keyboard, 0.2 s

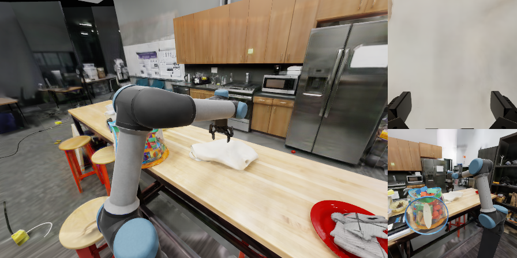R 137 481 835, 0 100 -1, 87 0 -48, 85. Camera 588, -3 43 90, 100 6 0

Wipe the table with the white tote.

> f6 x1
